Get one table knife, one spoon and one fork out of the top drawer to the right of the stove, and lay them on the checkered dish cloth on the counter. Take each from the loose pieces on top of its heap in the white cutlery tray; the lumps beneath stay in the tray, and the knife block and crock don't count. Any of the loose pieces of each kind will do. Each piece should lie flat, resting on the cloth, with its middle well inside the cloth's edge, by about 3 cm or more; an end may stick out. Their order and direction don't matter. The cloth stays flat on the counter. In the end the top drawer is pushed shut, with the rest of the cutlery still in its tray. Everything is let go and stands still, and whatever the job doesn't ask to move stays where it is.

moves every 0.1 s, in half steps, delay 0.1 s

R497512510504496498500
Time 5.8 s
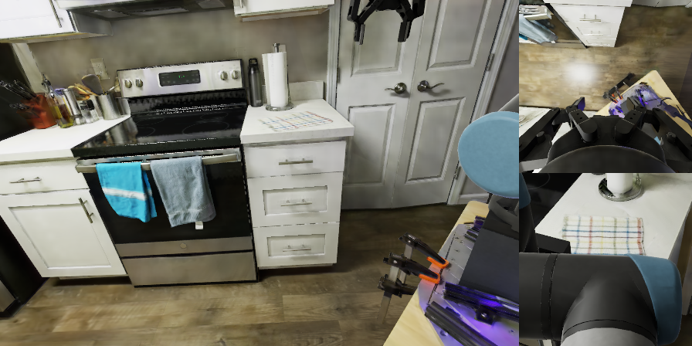C527 R563503400497600503600503502085

R492524519505490493500
R484554542511480487500
R479576556514472481500
R473600575522464476500
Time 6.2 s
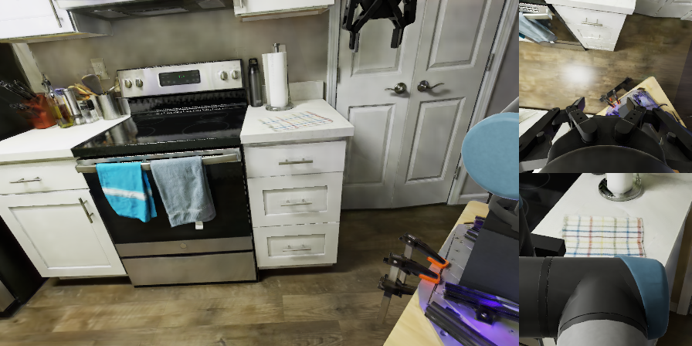C527 R562506403500600507600499508085

R472610579524462474500
R468616584524460474500
R468618584523458472500
R468616586523458472500
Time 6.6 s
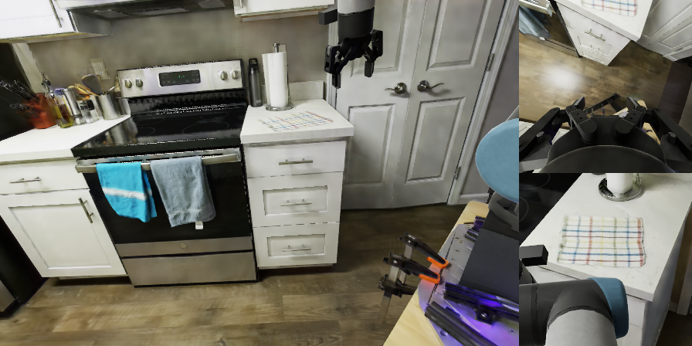C527 R555527420514596525593479531085

R470616583525458471500
R470616585523460472500
R468616584523458472500
R468616584523458470500
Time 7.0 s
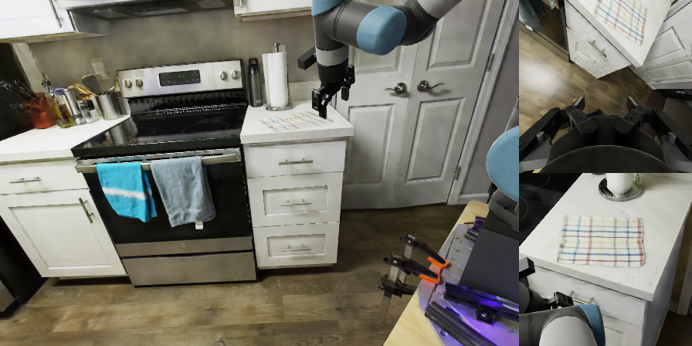C527 R549547437520587545577457548085

R468616582523458472500
R468616582523460472500
R468618584523460472500
R468616584525458471500
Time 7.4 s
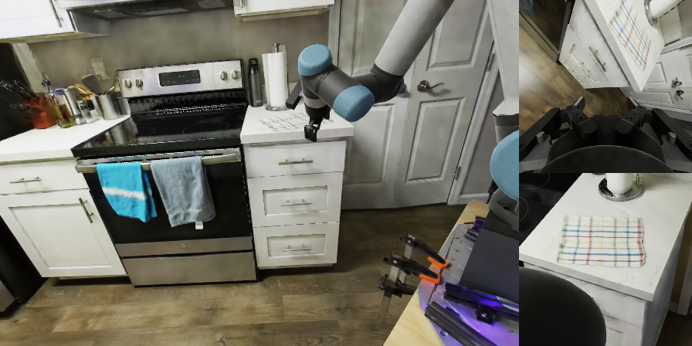C527 R543566453520575563554437557085

R468614586525458471500
R466614584523458472500
R466614586523460470500
R469608577521462472500
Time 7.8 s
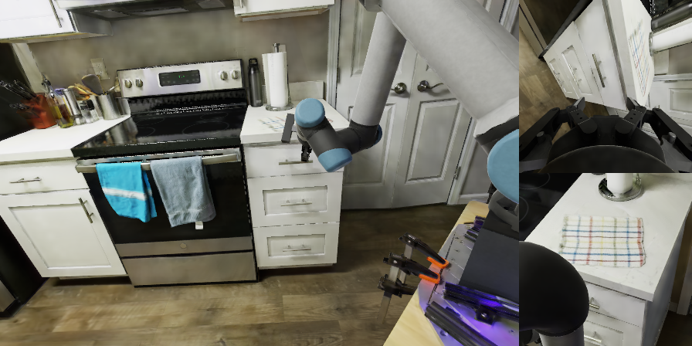C527 R537586468513560579526421555085

R475598571522466476500
R483574550514474483500
R487554535509482487500
R495528515503492494500
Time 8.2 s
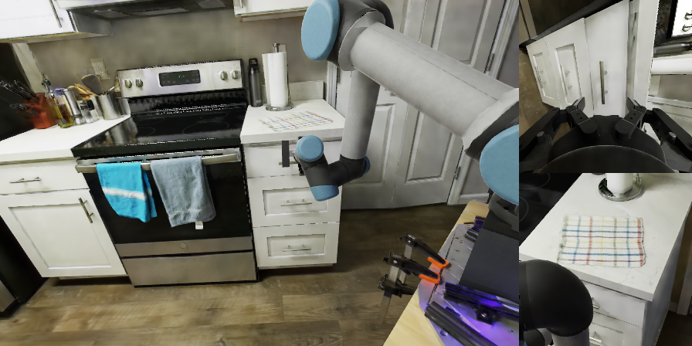C527 R532601481504548588504412548085

R499514506
R502506498
R502506498
R502506498
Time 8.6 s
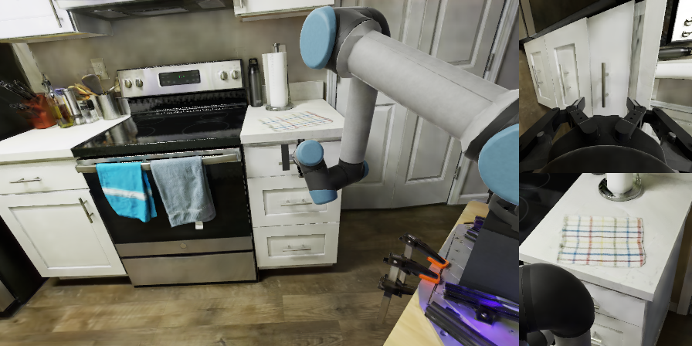C527 R531604482503547588502412547085

R502504498
R502504498
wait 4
R499510514500500500460
R499518528500500500460
R495532551500500500460
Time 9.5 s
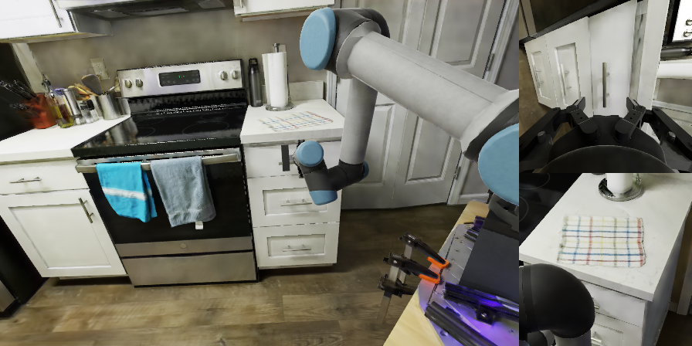C527 R531605483503547588501412547076

R494538563498500500472
R493540567500500500487
R494538563
R497530551
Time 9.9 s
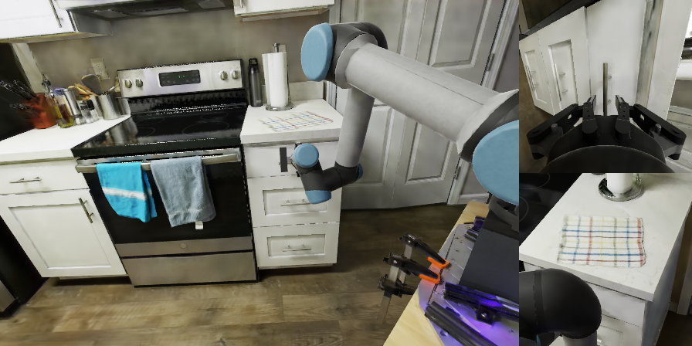C527 R530611494503547588502412547040

R500524542
R501518532
R499516530
R500510518500500500460
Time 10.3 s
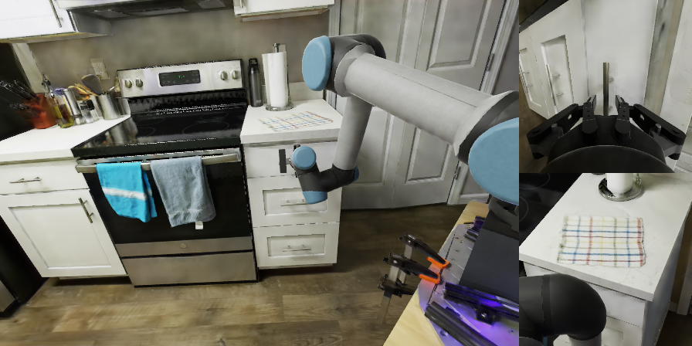C527 R530616501503547588501412547040

R499504508500500500460
R500500500498500500462
R500500500500500500477
R500500500500500500488
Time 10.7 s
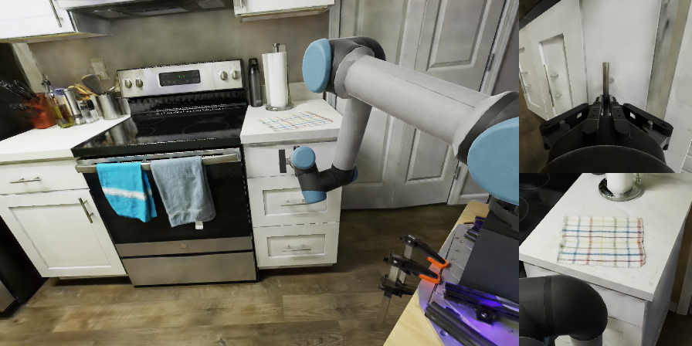C527 R530616502503547588501412547012

R500500502500500500488
R500500500498500500488
hold
hold
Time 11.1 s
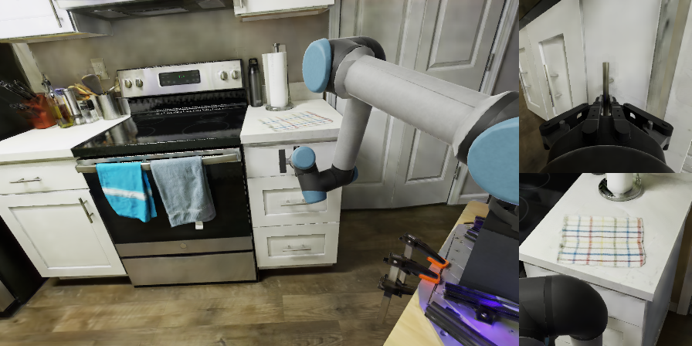C527 R530616503503547588501412547012

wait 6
R499500486
R499500472
R498498440
R498500418
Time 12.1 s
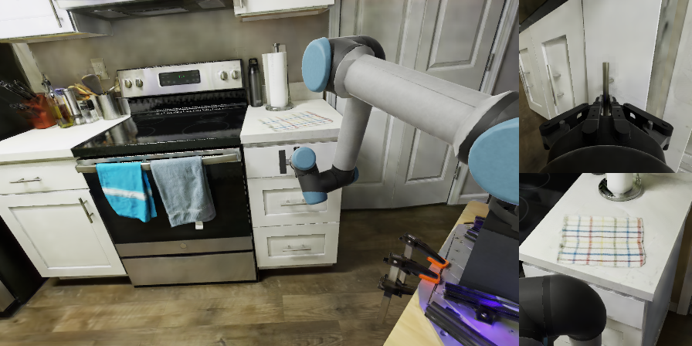C527 R530616499503547588502412547012

R497498386
R495498372
R496498360
R496498360
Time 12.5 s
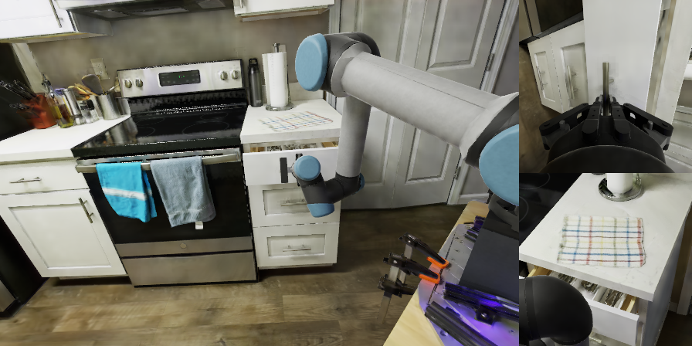C527 R530616479503547588502412547012

R494498360
R494498360
R494498362
R494498360
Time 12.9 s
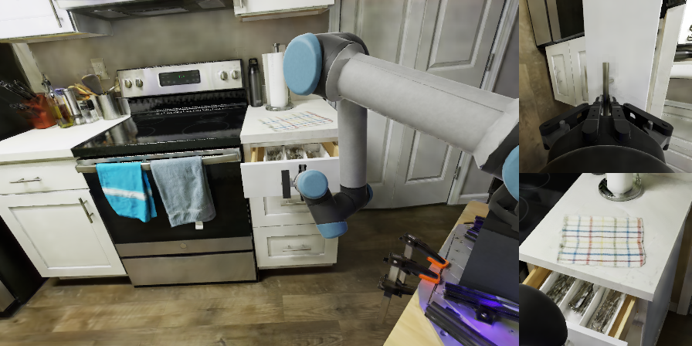C527 R529616454503548588501412548012

R494498360
R494498360
R496498376
R495498392
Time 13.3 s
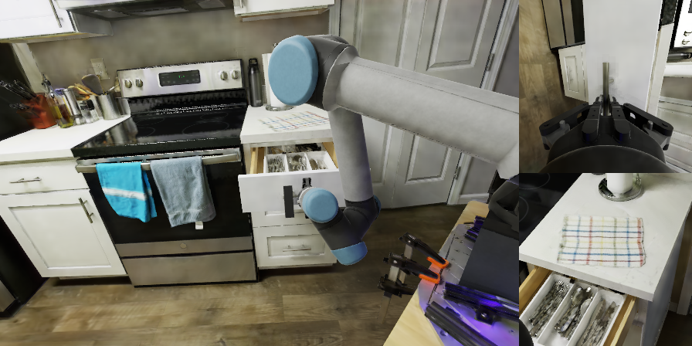C527 R528616429504548588501412548012

R497498424
R497498446
R497498474502500500528
R497498488502500500528
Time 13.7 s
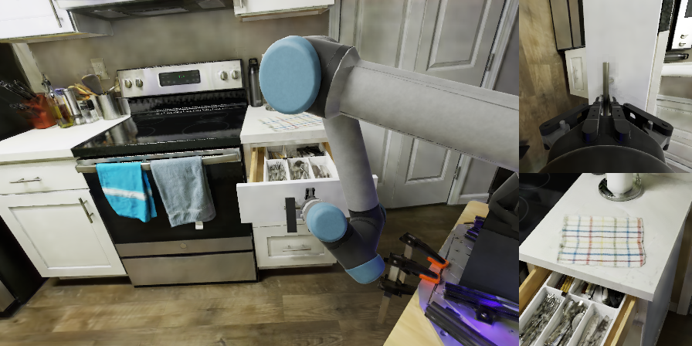C527 R528616416503548588501412548012

R498498498500500502528
R498498500500500502518
R498498500500500502506
R498496500
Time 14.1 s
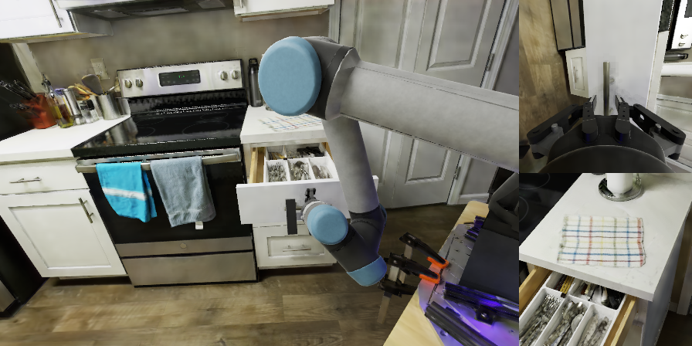C527 R528616415503547588502412547040

hold
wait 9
R498492484
R499482468
R494454456493512509500
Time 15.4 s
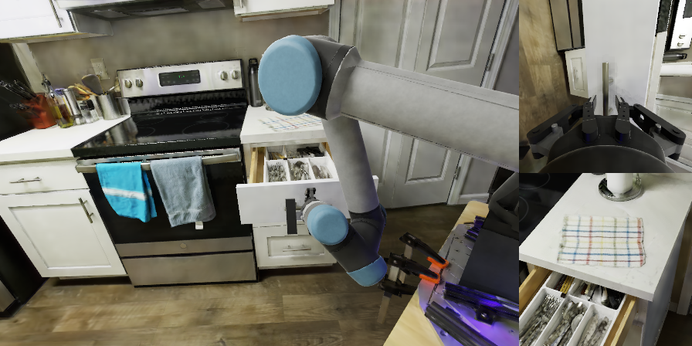C527 R528615414503547588502412547040

R492432457485524516500
R486408479475544529500
R486404501469554535500
R484402520466562542500
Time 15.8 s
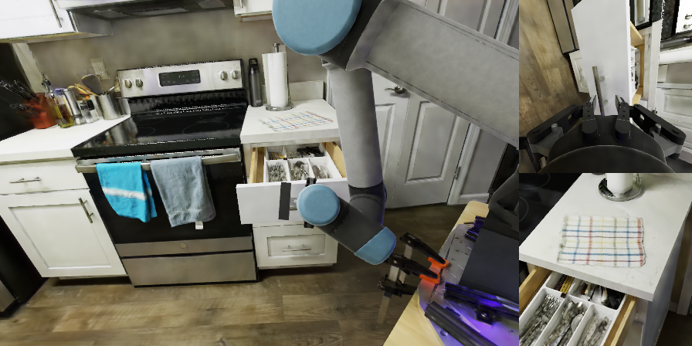C527 R526603408512557581520419554040

R484406522466560542500
R482424540466560542474
R479440556466560542474
R476468583468562541475
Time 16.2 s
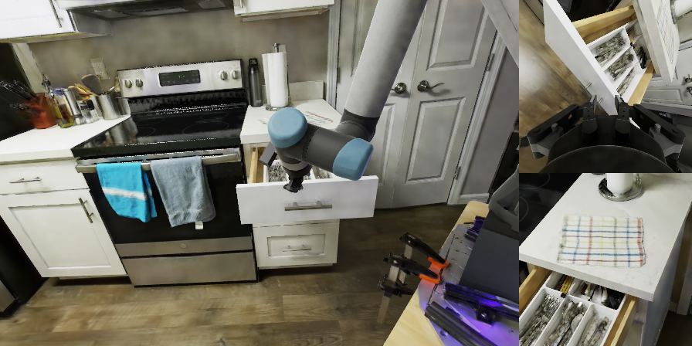C527 R523589411521575562556438556039

R475482597468562541490
R473496611466562540500
R473498613466560540500
R471500615466560542500
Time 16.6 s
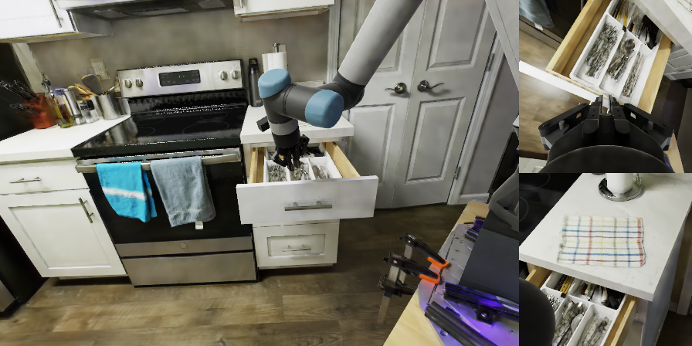C527 R518584429517593533589471534014

R473504615466560542500
R474524619466558540500
R476544623466556538500
R486580604476540524500
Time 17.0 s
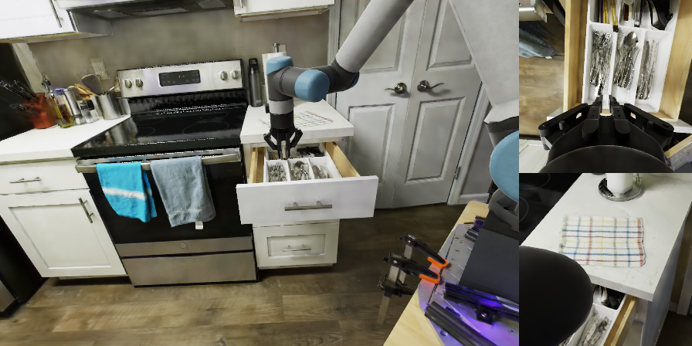C527 R512585450500600509600500502014

R494604581485524514500
R501596546494508503500
R503574532
R503540514
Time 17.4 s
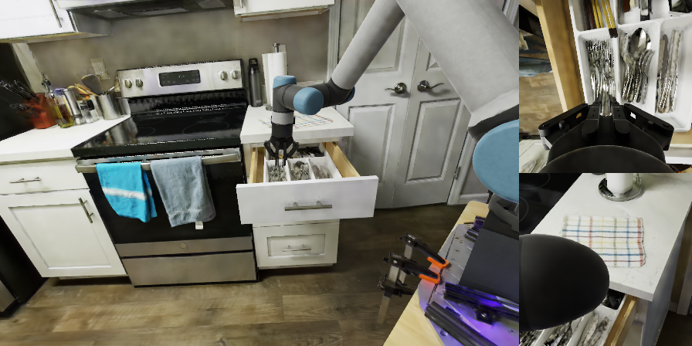C527 R510599463491600501599509487014

R503528508
R502516502
R502514502
R502512500
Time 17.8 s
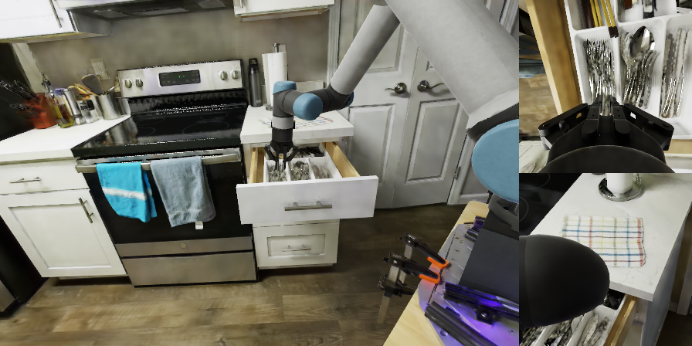C527 R510604465491600501599509486014

R502510500
R502508500
R504508500
R504508500
R502506500
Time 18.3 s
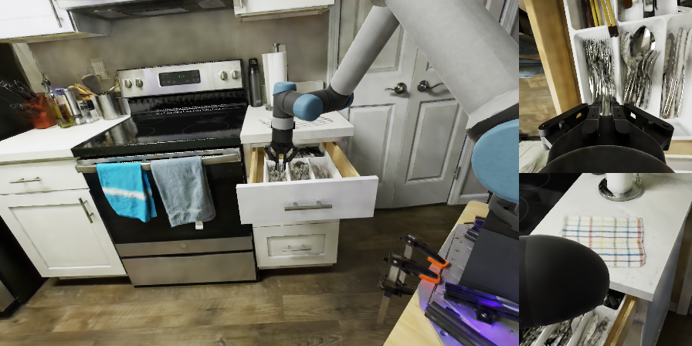C527 R510604465491600501599509486014

R500504500
hold
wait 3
R500512502
R500524502
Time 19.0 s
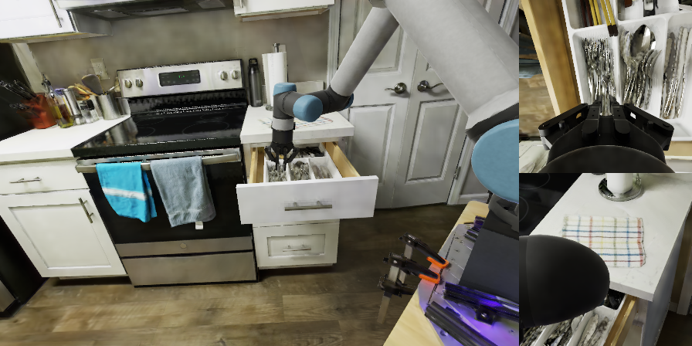C527 R511605465491600501599509486014

R500534504
R500534504
R500526504
R502520502
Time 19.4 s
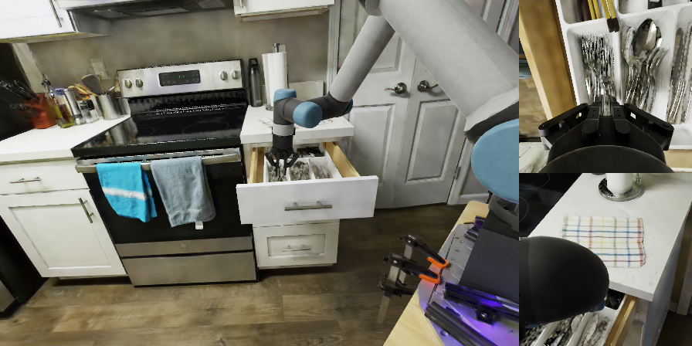C527 R511611465492600500599508486014

R502512502
R500510502
R500508502
R500508502
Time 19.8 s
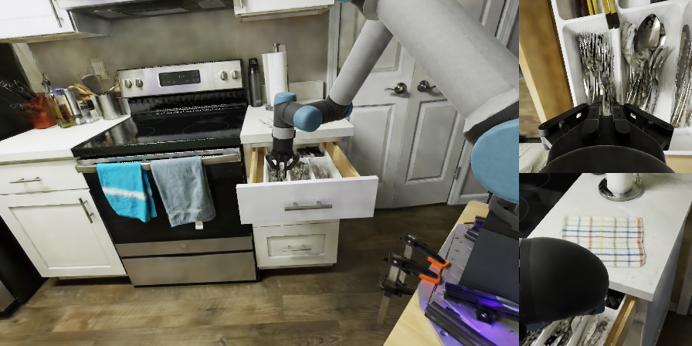C527 R511613465492600500599508486014

R500506500
R500504500
hold
hold
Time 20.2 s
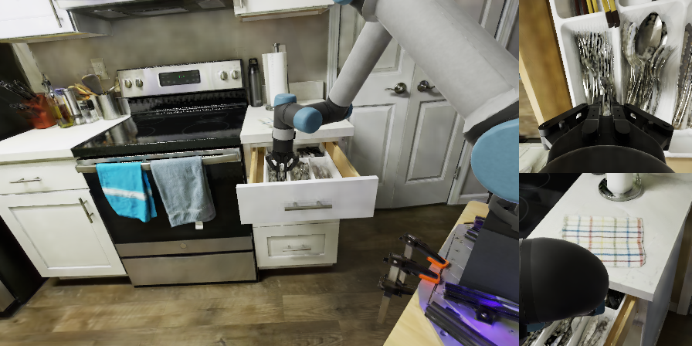C527 R511614466492600500599508486014

R500500500500498500487
R500500500500498500487
R500500500500498500488
R500500500500500500492
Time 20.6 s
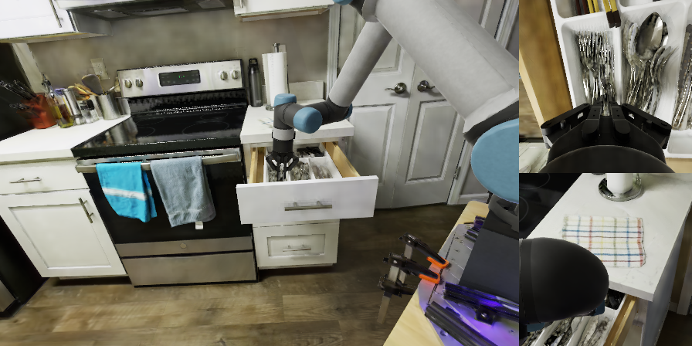C527 R511614466491600500599509487008

R500500500500500500492
R500500500500500500492
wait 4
R500490500
R500480500
R500460500
R500448502
R500438502
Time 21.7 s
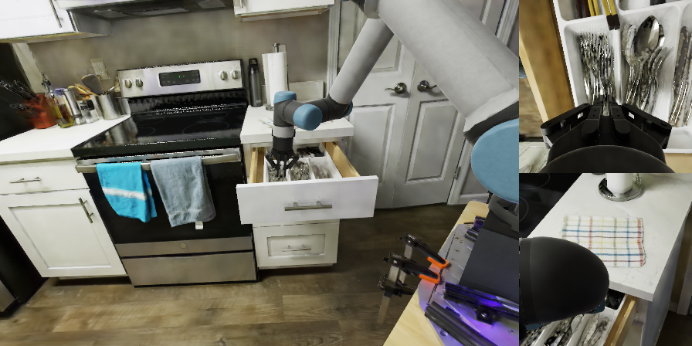C527 R511611465492600500599508487008

R500438502
R500456502
R498476502
R500492502
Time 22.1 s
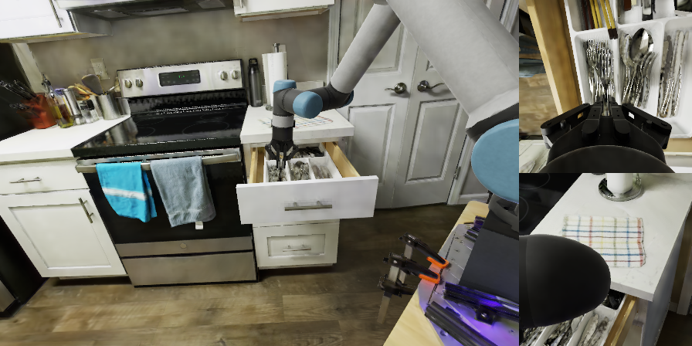C527 R511603465492600500599508487008

R500492502
R500492502
R498492502
R498494500
R500496500
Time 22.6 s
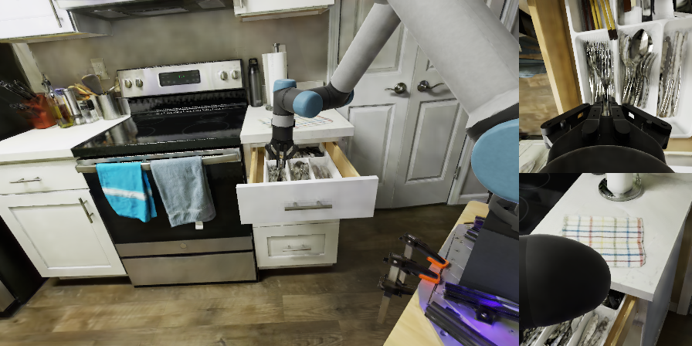C527 R511602466492600500599508487008

hold
hold
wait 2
R500482502
R500466504500498498492
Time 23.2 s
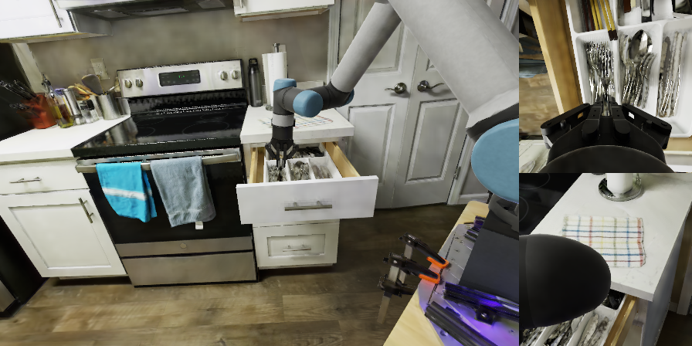C527 R511602466492600500599508487008

R501428510499494494492
R502402516499492492492
R502372522501490492492
R504360524501488492492
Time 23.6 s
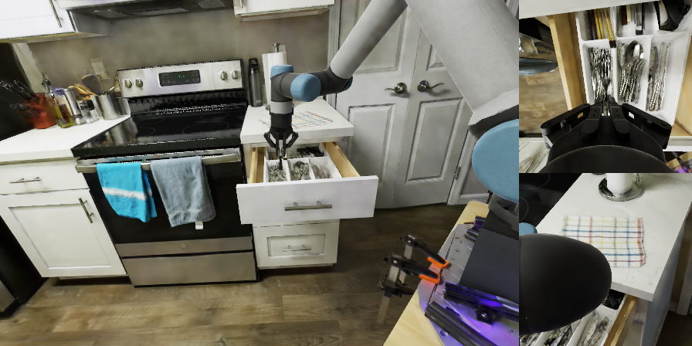C527 R511589467495600499599505490008

R509374555501490492492
R515394587499492494492
R520442625
R524478638
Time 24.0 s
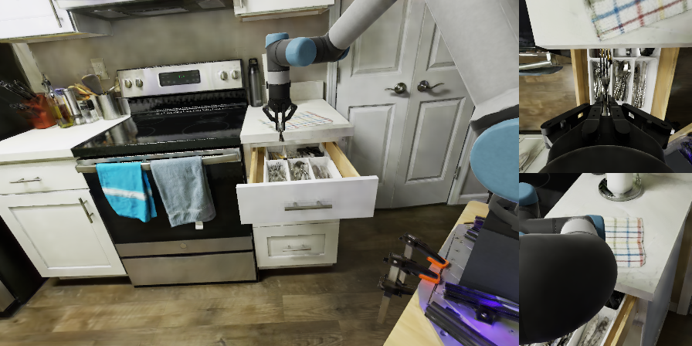C527 R513567478499600500600501496008

R526506646
R527510648
R528512646
R528514646
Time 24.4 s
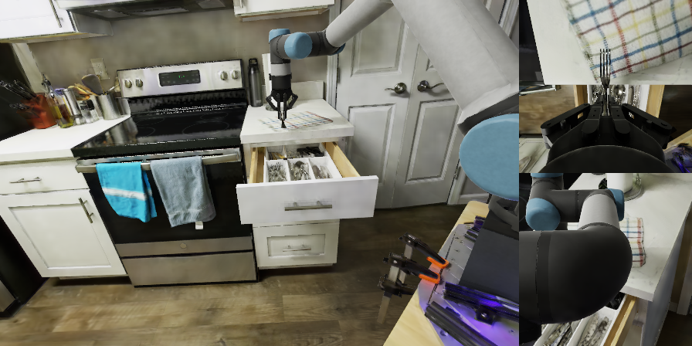C527 R518565504499600500600501496008

R528514644
R528514642
R524528616
R519540593
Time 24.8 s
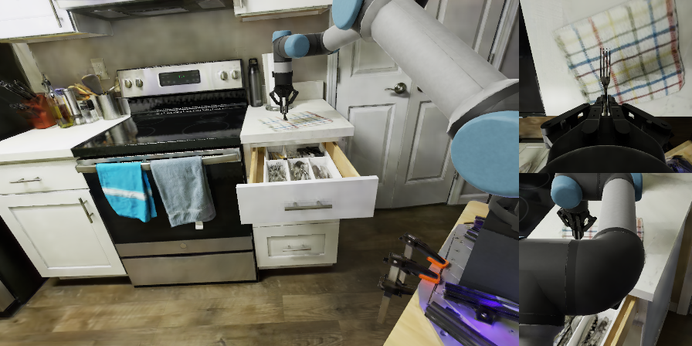C527 R522565530499600500600501496008

R511556547
R506558522
R504552500
R502540500
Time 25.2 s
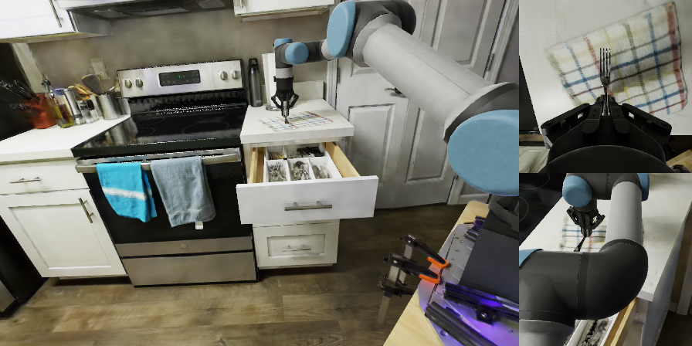C527 R524572539499600500600501496008

R502528500500498498520
R502522500500498498520
R502516498498500498520
R502514498498500500510
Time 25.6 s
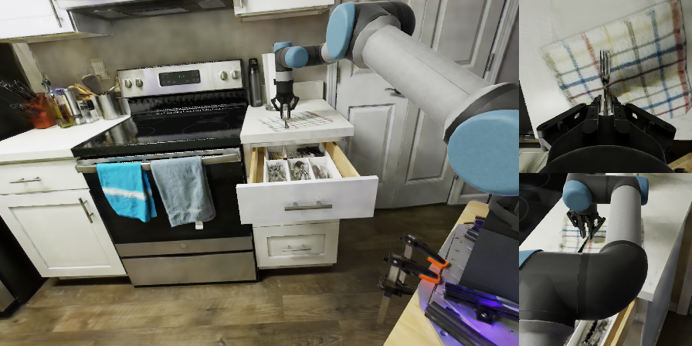C527 R524575539500600500600500497023

R502514498
R500512498
hold
hold
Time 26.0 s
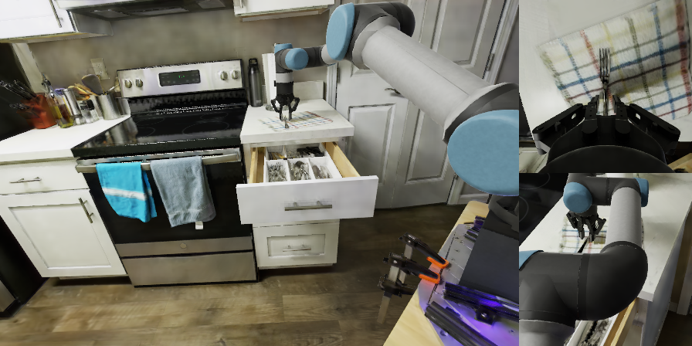C527 R524576539500600500600500497028

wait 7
R500484500
R502468498
R505450465500504502487
R507440433503506506487
R513452390503508510488
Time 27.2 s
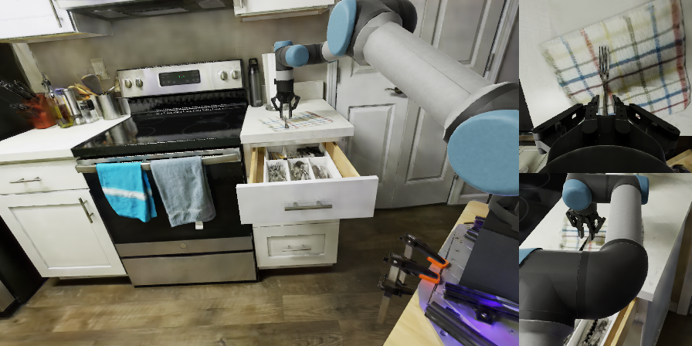C527 R524574537500600499600500497027

R515470372503510512500
R518482358503512512500
R518480360503512512500
R518482358503510512500
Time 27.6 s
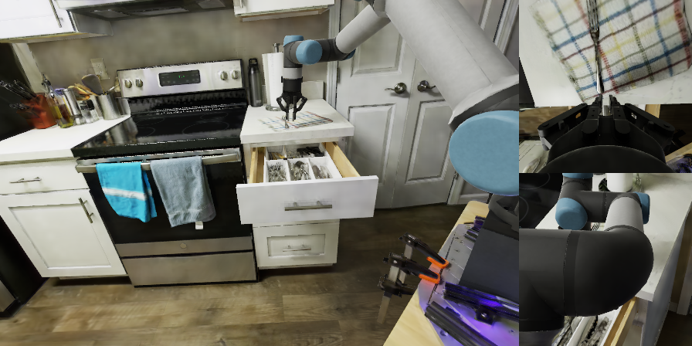C527 R528570511493600500599507490015

R516484358503510514500
R518486358503512514500
R516486360505512514500
R517518372505510512500
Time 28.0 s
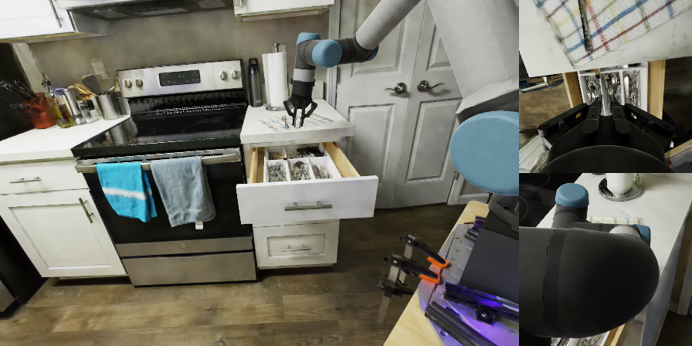C527 R531569485485599501597515483015

R515550386503508510500
R510596435503506506500
R505618473
R501626506
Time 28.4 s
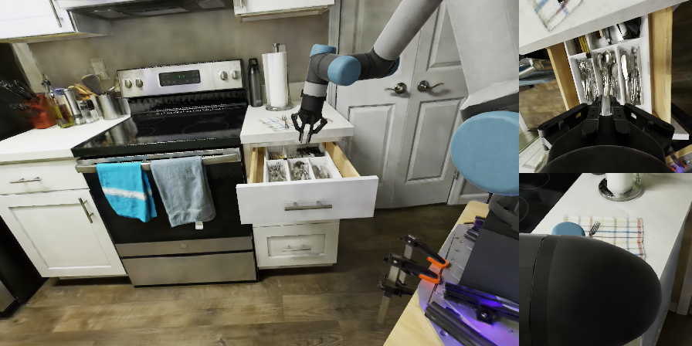C527 R534578467480598503596520479015

R501618508
R501586508
R503560506
R501528506
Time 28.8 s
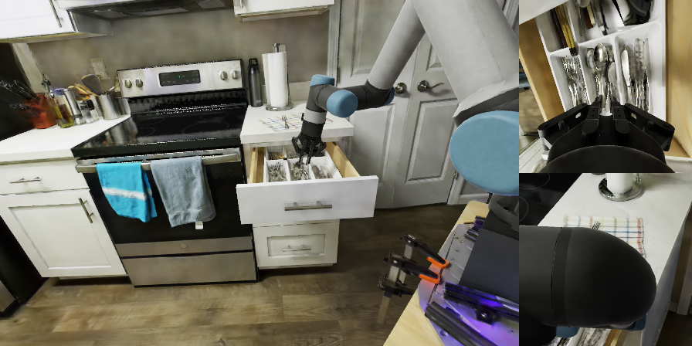C527 R534600467480598504596520479015

R499514506
R499504506
R498502504
R498500504
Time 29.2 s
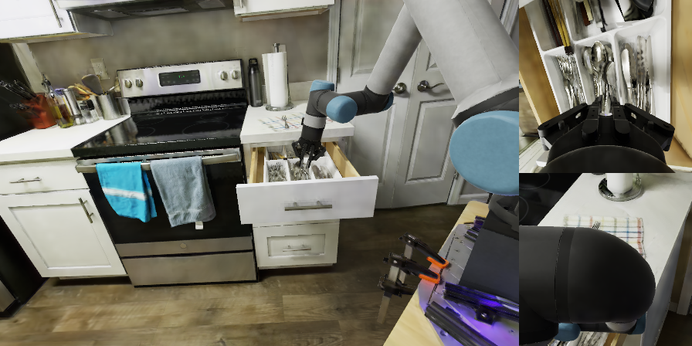C527 R534605468480598504596520479015

R498498504
R498498504
R498498504
hold
hold
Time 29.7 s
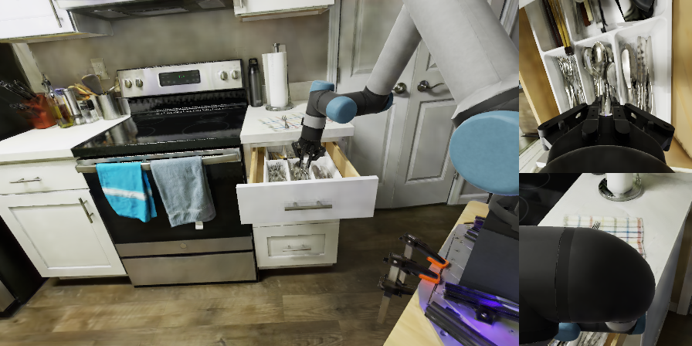C527 R533605468480598504596520479015

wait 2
R502512500
R502524500
R502532500
R502532500
